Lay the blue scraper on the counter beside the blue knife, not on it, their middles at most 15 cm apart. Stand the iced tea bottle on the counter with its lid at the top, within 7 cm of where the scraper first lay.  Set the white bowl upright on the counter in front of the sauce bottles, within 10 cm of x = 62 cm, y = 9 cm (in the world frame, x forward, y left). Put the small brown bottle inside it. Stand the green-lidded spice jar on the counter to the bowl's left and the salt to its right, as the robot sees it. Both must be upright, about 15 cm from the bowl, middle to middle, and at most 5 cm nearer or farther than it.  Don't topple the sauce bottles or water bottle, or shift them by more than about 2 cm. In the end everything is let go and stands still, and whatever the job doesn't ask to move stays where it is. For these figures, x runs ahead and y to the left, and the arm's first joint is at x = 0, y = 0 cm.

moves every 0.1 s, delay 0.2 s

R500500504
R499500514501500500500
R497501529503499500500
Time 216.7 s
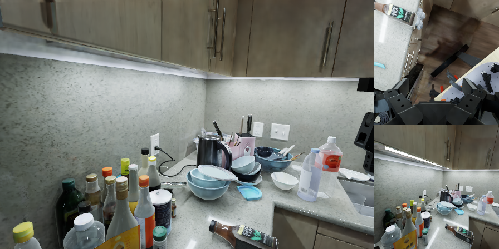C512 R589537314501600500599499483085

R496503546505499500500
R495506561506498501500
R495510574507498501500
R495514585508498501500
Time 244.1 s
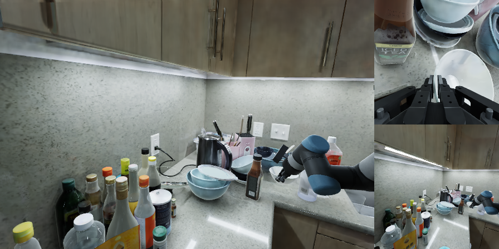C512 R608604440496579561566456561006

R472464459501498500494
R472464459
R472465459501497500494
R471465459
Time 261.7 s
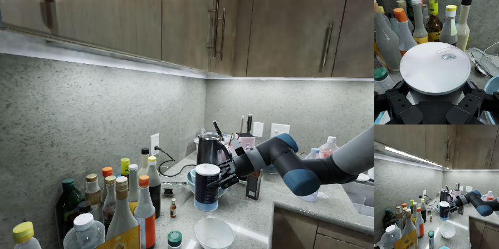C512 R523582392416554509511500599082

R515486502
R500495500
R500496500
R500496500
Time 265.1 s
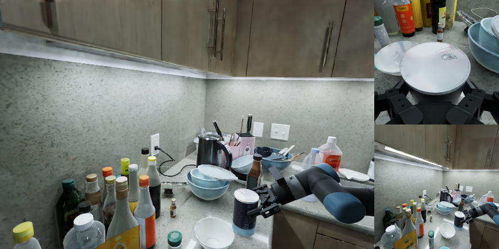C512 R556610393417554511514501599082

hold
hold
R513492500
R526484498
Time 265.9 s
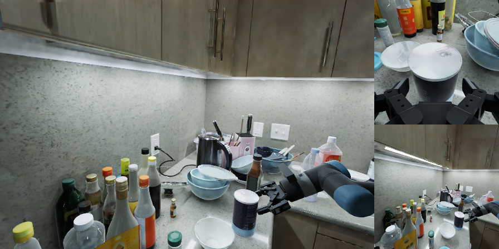C512 R565604392416553512514500599085

R462464511501486486500
R463464511501487486500
R463464511501487487500
R463463511501486487500
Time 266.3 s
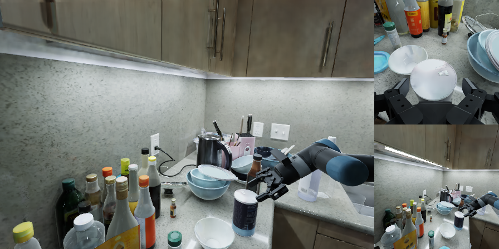C512 R557592395423564500500499600085

R462463511501486487500
R463463512502486486500
R476477508501491491500
R490490503501496496500
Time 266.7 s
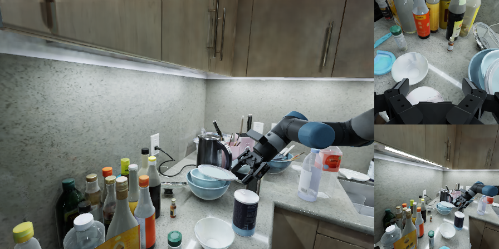C512 R543579399436576489483500599085

hold
hold
hold
R492506504499499497500
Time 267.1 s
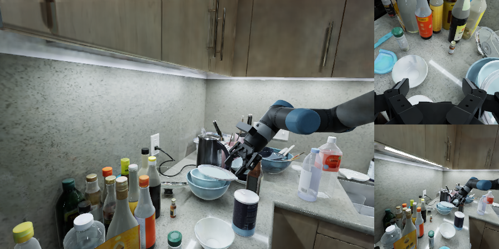C512 R541577400439578487479500598085

R467524512500497491500
R433549521501496484500
R404570521503496479500
R392577514505497479500
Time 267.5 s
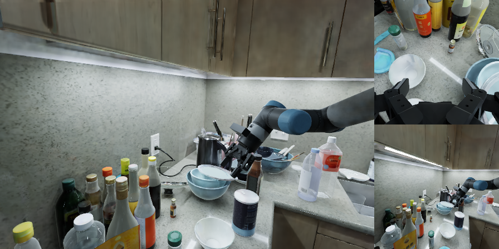C512 R531584403447583486477502597085

R399571503507498482500
R429550497506498488500
R466525497503499494500
R492507499
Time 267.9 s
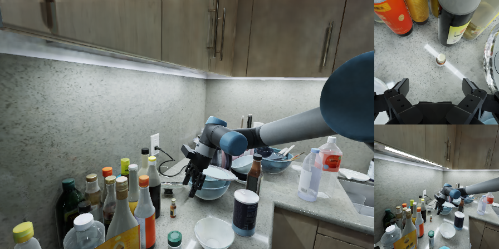C512 R495609407468594491474501597085

R500502500
hold
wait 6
R497506500500500500470
R495511500500500500470
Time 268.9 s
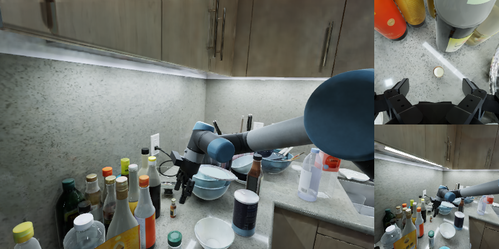C512 R493611406469595491473501596085

R494516500500500500472
R494515500500500500487
R494513500
R494513500
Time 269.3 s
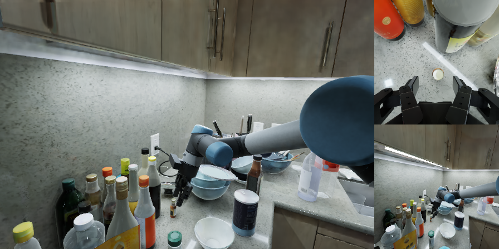C512 R492615406469595491474501596055

R494514500
R494516500
R493515500
R494513500
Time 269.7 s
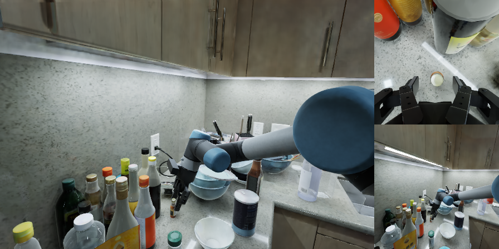C512 R490620406469595491474501596055

R495509499
R497507499
R498504499501500500460
R499503500501500500460
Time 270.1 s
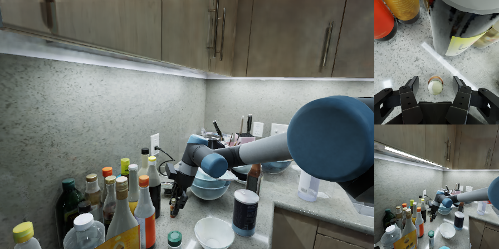C512 R488624406469595491474501596055

R499500499500500500460
R500498499500500500461
R500498499500500500476
R500498500500500500479
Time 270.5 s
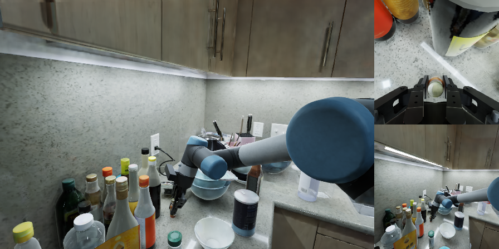C512 R488625406469595491474501596021

R499491500500500500479
R499484500500500500479
R512476490500493501490
R525471480500487501490
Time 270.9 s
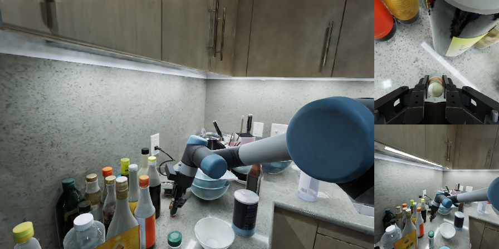C512 R488623406470595491474501597021

R535467472500482501490
R534467473501482500490
R534467473501482500490
R535468473501482500490
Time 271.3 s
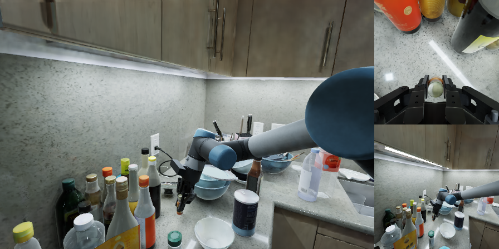C512 R498614398471595485456501590021

R536468472500482500490
R536469472500482500490
R535469472500483500490
R536469473500483501490
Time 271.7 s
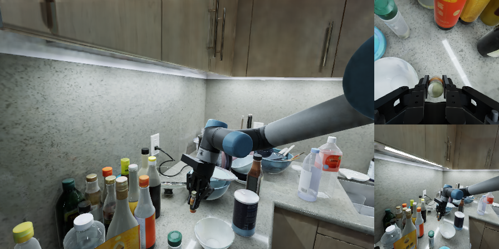C512 R510604388476595479437501578021

R523479483500489501490
R511489492500495500490
R501497499
R501497499
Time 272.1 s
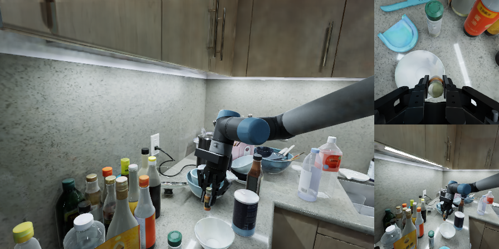C512 R519597381478595476426500567021

R500497500
R500497500
R500497500
R500498500
hold
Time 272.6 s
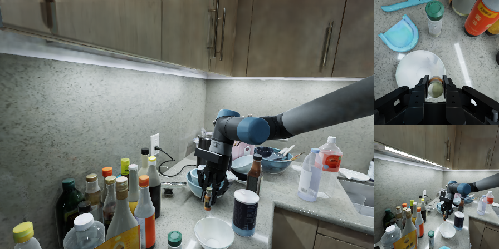C512 R519596381479595476426501568021

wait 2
R505514491500496500490
R515539473500488500490
R520549465500485500490
R513531476500490500490
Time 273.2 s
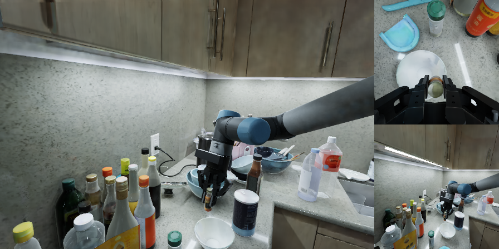C512 R521601378480595475423501564021

R504509492
hold
hold
hold
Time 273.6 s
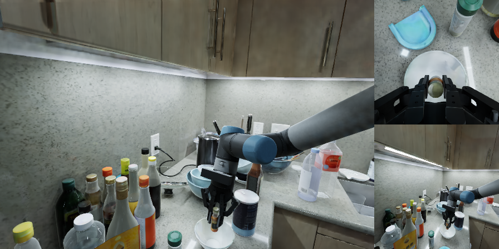C512 R524609372482595473418501557021

R500507500
R500513500
R500518500
R500519499
R500515498
R501516498
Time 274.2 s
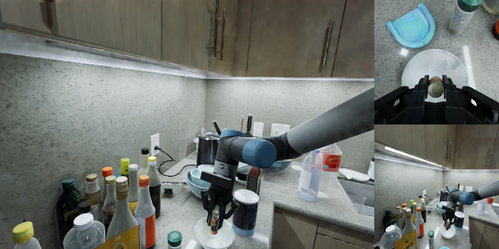C512 R524613372482595474418500557021

R501517498
R501521498
R501521498
R501517498
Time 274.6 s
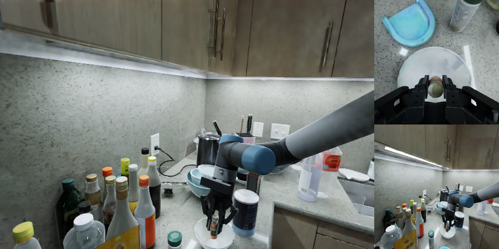C512 R524617372482595474418500557021

R501513499
R501510499
R501509499
R500507499
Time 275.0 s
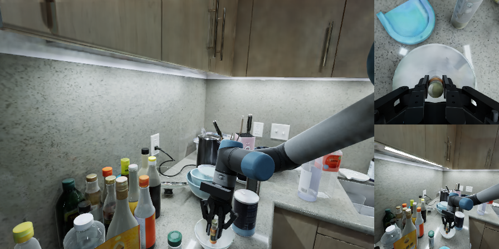C512 R524621372482595474418500557021

R501506499500500500522
R501506499500500500522
R501505499500500500522
R500504499499501500514
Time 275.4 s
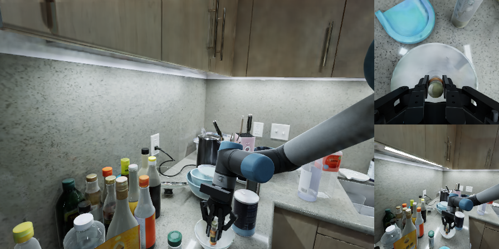C512 R524622372482595474418500557029

R503491502
R505478506
R507467510
R506466511
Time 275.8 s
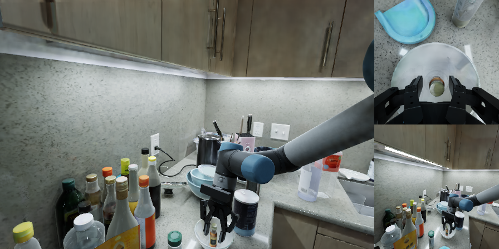C512 R525620372482595473418501557043

R507462514501500500540
R508458517501500500540
R509455519501500500540
R509455519501500501528
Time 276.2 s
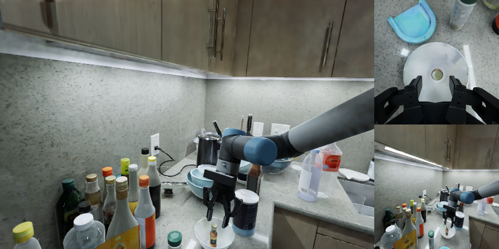C512 R528607376482595473418501557056

R506470513501500501516
R502485507501500500505
R500496501
R500497501
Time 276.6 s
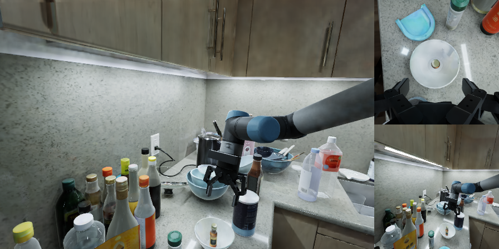C512 R530597381482595473418500557084

R500498501
R500498501
hold
hold
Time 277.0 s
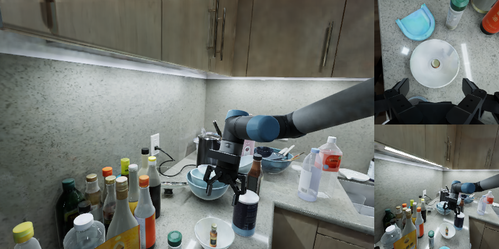C512 R530596381482595474418500557085

hold
hold
hold
hold
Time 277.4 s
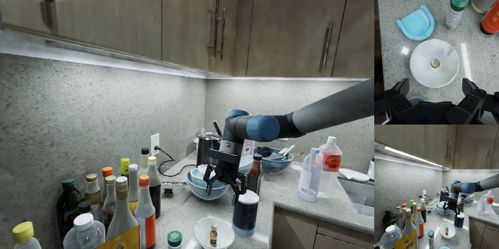C512 R530596381482595474418500557085

hold
hold
hold
hold
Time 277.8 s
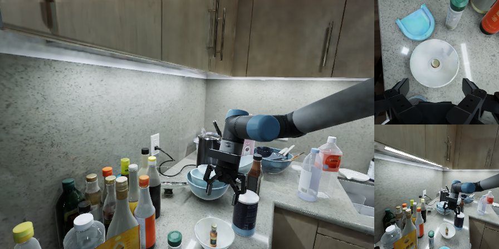C512 R530596381482595474418500557085

hold
hold
hold
hold
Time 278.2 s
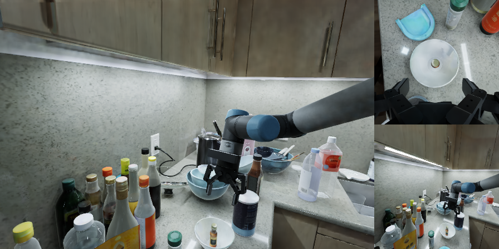C512 R530596381482595474418500557085

done
